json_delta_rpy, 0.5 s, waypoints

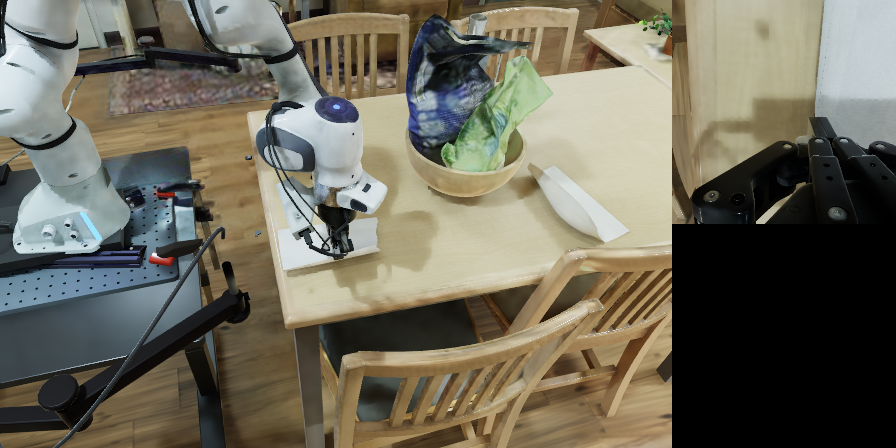R 473 -203 47, 1 1 -100, -1 100 1, 2. Camera 281 -882 835, 19 68 -71, 96 -27 0

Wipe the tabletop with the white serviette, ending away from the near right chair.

{"arm": {"position": {"x": 12.6, "y": -73.7, "z": -9.7}, "rotation": {"roll": -0.4, "pitch": 0.3, "yaw": 4.4}, "grip": 0.00}}
